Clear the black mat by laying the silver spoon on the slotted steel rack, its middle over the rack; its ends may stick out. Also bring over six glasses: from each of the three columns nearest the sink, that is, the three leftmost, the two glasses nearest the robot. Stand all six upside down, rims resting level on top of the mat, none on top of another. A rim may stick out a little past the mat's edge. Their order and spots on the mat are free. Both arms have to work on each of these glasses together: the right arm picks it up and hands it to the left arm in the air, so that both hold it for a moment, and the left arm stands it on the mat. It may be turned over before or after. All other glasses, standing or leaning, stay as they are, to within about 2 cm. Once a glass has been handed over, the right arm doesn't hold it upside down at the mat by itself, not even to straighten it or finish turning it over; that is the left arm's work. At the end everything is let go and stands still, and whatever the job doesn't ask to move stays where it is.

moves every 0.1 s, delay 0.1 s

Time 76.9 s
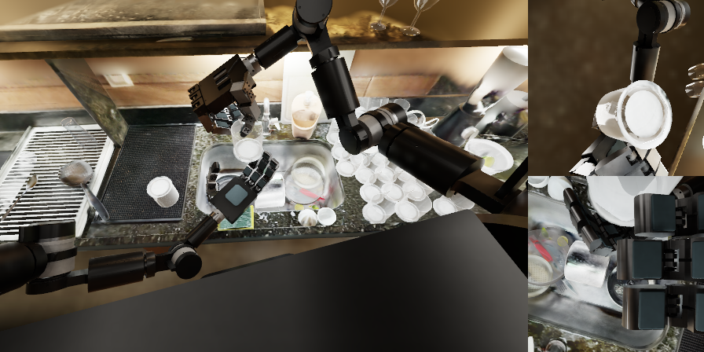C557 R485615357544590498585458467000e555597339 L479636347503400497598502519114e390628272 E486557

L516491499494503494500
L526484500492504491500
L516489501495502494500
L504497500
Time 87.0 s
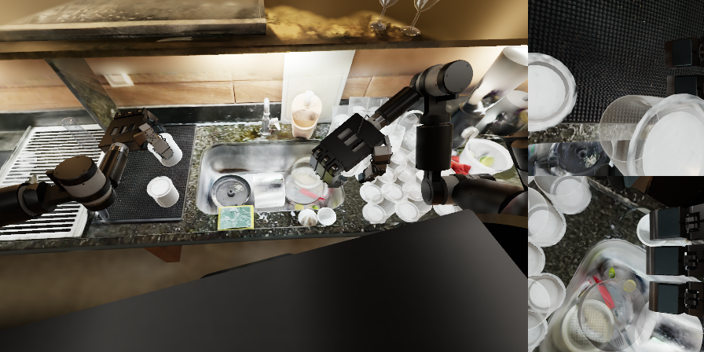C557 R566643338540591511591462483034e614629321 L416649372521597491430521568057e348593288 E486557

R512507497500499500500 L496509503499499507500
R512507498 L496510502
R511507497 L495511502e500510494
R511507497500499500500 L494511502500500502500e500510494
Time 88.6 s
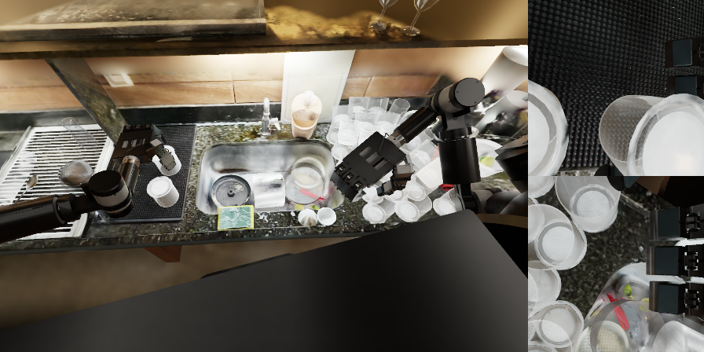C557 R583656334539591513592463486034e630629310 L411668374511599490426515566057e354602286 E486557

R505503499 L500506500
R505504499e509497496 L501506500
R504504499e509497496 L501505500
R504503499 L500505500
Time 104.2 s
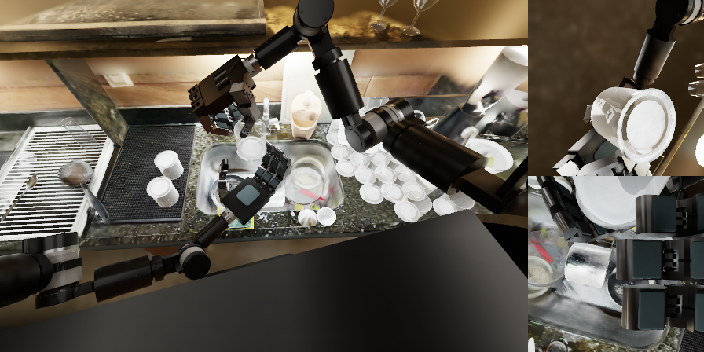C557 R485615357544590498584458466000e559598342 L487632346491401507599492513114e395631266 E486557

L501498501
hold
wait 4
L500491504503500501500
L500483508506500502500
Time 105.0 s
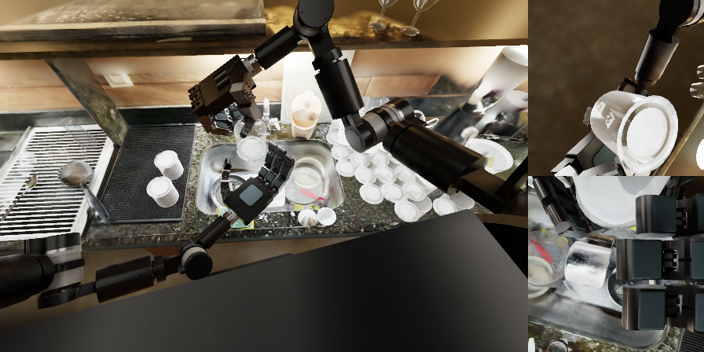C557 R485615357544590498584458466000e559598342 L488631346491401508599492513114e396631266 E486557

L500479506507499502500
L501478502507499502500
L500478500504500501500
L500478499
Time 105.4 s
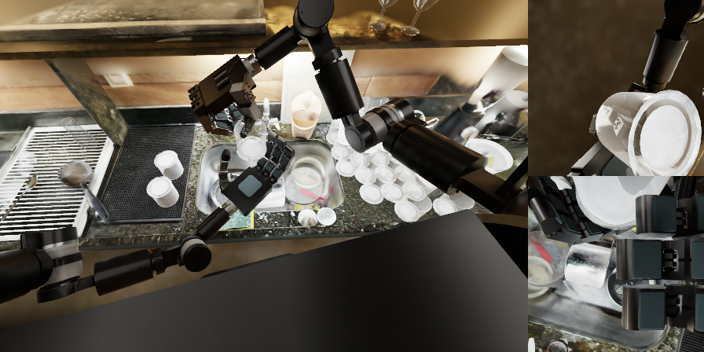C557 R485615357544590498584458466000e559598342 L488622348494400498599494514114e395630268 E486557

L501488500500500500460
L502497501500500500460
L503497500500500500485
L504497500500500500480
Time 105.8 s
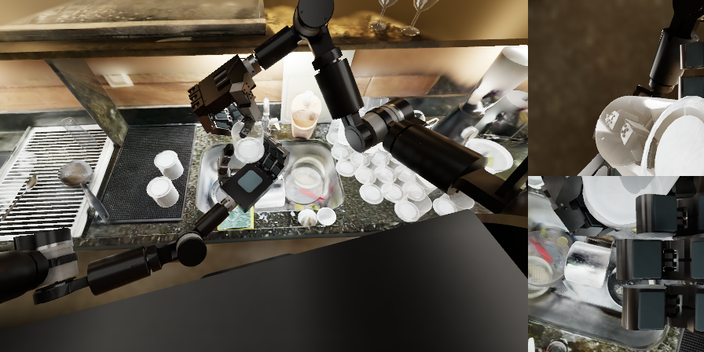C557 R485615357544590498584458466000e559598342 L489617348495400496599495513067e393630268 E486557

L504498502
L504497501
L502498500
hold
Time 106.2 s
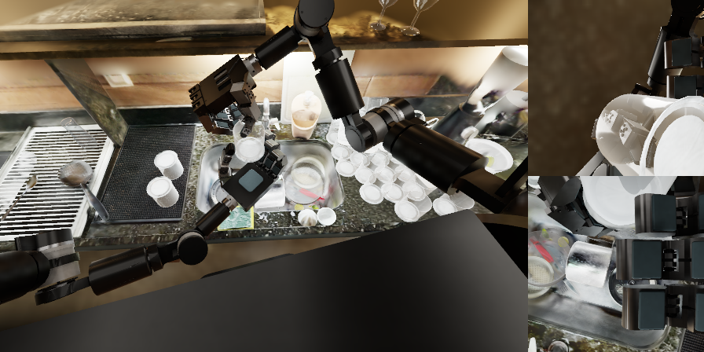C557 R485615357544590498584458466000e559598342 L489617349494400497599494514057e394630267 E486557

hold
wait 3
R500499500500501500533
R500498500500501500533
R500499501500500500512
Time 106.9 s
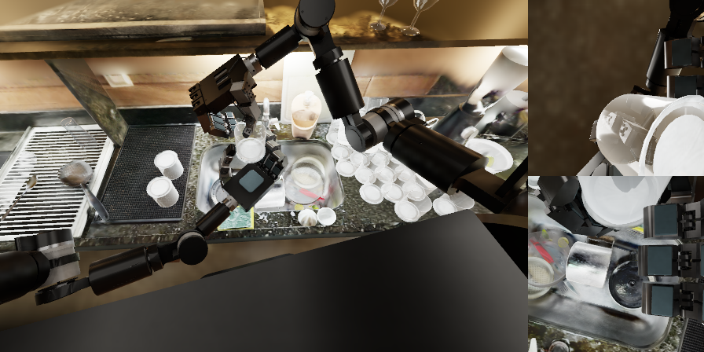C557 R485614357544590498584458466029e559598342 L490617349495400497599495514057e394630267 E486557

hold
R500494500 L500506500
R500488500 L500512500
R500487500e491492498 L501512499
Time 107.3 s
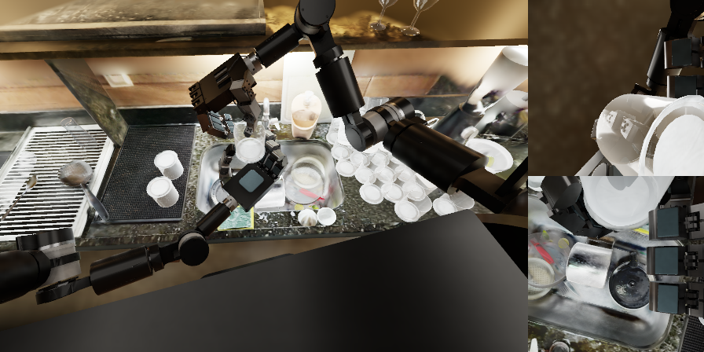C557 R485613357544590497584458466034e559597342 L489619349494400497599494514057e395630268 E486557

R500486500e490491497 L501512499
R500486500 L501512500
R500486500 L501512500
R506491500 L496507499505498504500
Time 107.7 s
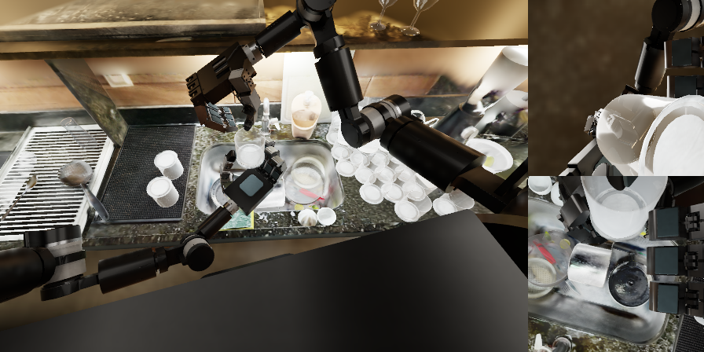C557 R485607357544590497584458465034e555594342 L489625349494400498599494514056e397629269 E486557

R511496499 L490501498509496509500
R510498500 L490500499507496508500
R511498500e499501498 L489502501507496508500
R513497499e499501498 L488501500509495510500
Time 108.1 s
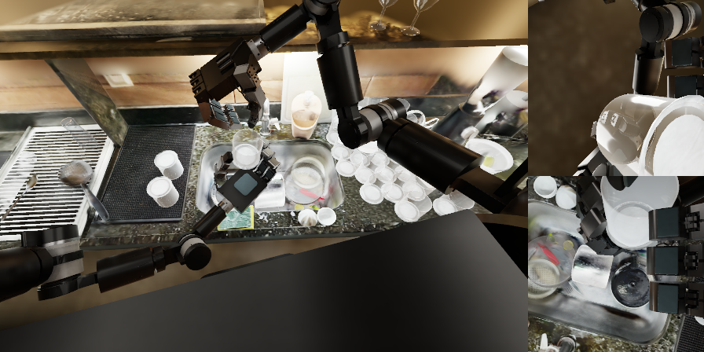C557 R489605357544590497584458466034e553593340 L486626348506401486598503519056e395629269 E486557

R510498499 L490501499507496508500
R510498500500498500500 L489502500506496508500
R513498500 L488501500508495510500
R511499500500499500500 L489501501506496508500
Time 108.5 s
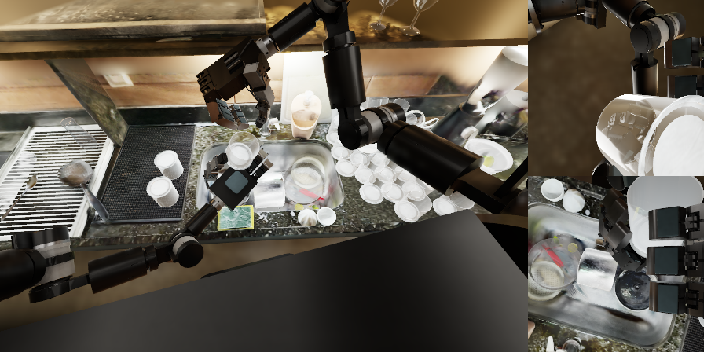C557 R493604356544590498585458467034e554594340 L482626348521405475595515526056e390630268 E486557

R511500500501498500500 L490501500506496508500
R513500499 L488501499507495511500
R510500499500498500500 L489501500506496509500
R511501500 L488502501506496508500e487498499
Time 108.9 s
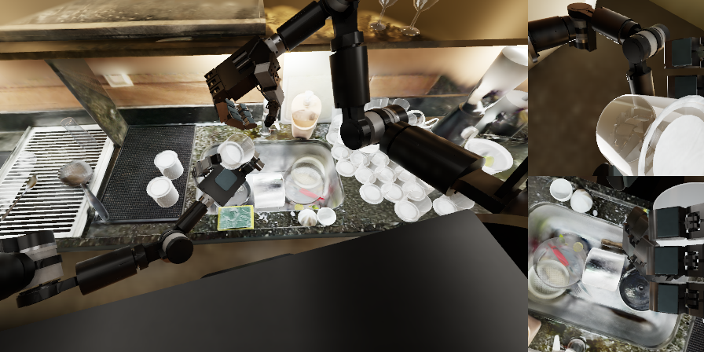C557 R498604356544590500585458469034e556595341 L478626348537413467590525535056e384631266 E486557

R513501499500498500500 L488501499507495511500
R510501500 L489501500505495508500
R510502500500498500500 L488501501505496508500
R513503499 L488502499506495511500
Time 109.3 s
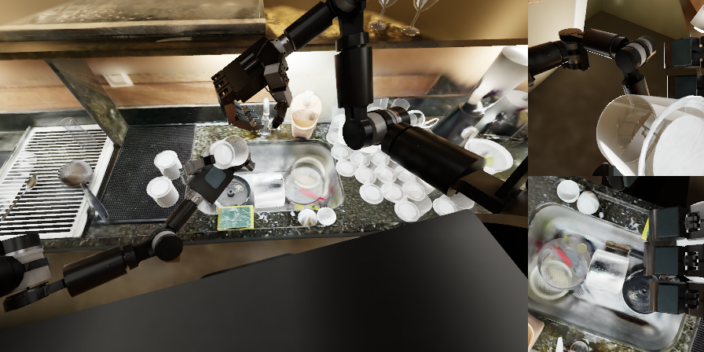C557 R503604356544590501586458471034e557596341 L473627347551423462583534544056e378631264 E486557

R511503499500498500500 L489502500504496509500
R510504500 L489501500504496509500
R512504500500498501500 L488502500506495511500
R510504499e500503498 L489502500504496508500e486497498
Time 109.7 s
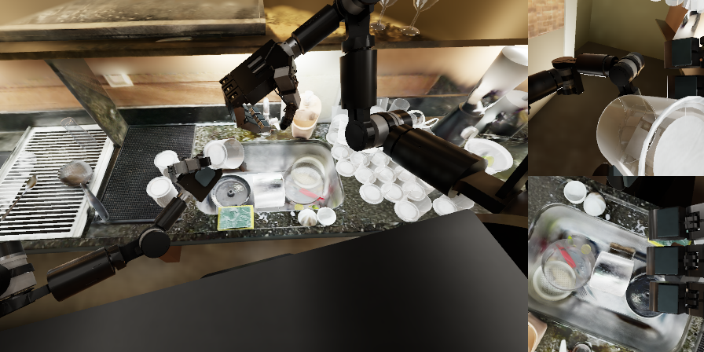C557 R508606355543590502587459474034e559598342 L469628347566437460573543553056e372631261 E486557

R510505499500498500500e500503497 L489501500504496509500e485496497
R511506499 L487501500505495512500
R509505500 L488500500504496509500
R509505500500498500500 L489501500504496508500
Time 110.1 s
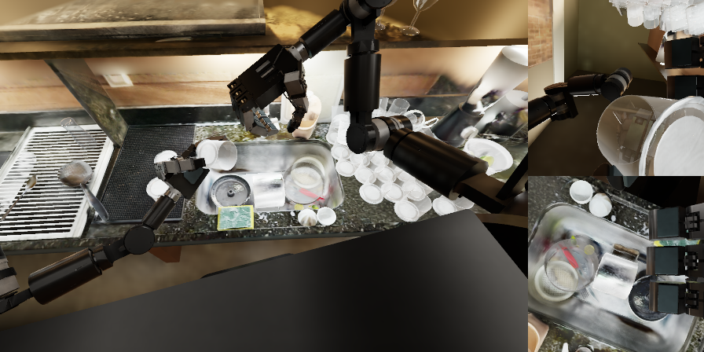C557 R512608355543590503588459476034e561600341 L464628347578452460562549561056e366630259 E486557

R511507499 L488502500505495511500
R509506499500498500500 L489501500503496509500
R509505500 L489501499503496509500
R511506499500498500500 L488502499504495512500
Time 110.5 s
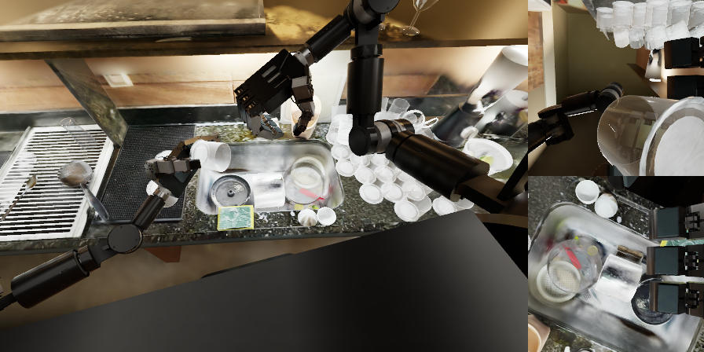C557 R516610355543590505589459478034e563602341 L460629347587467463549554568056e360628257 E486557

R509506499 L489501500503496509500
R509506500500498500500 L489501500503496509500
R511506500e513507502 L487502500504495512500
R510505499500499500500e513506503 L488501500502496509500
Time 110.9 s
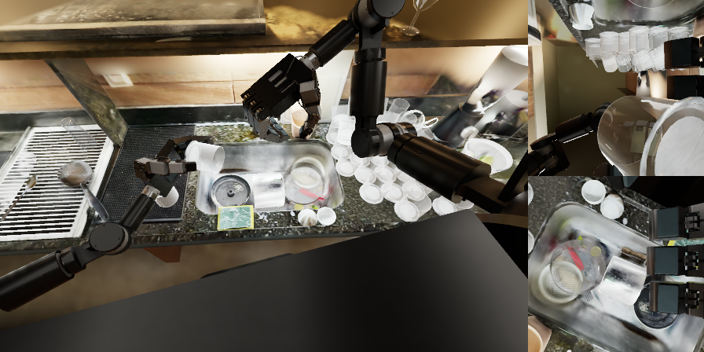C557 R521613354543590506589459481034e565604341 L455631347594486468534557575056e354626256 E486557

R510506500501498500500 L489501499501497507500
R510507499500498500500 L488502499501497507500
R511507499500498500500 L486503500502497507500
R512507500500498501500 L486502500502497507500
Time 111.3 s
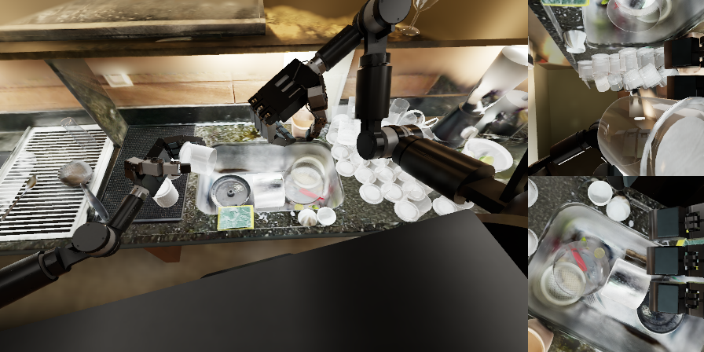C557 R525616354542590508590459483034e569606341 L450632347596499473523558578056e348622255 E486557

R508504500e513505502 L491502499501498505500
R508504499500498500500e514504503 L491502499501498505500
R510506499 L488503499502497507500
R511507500500498500500 L486503499501497508500
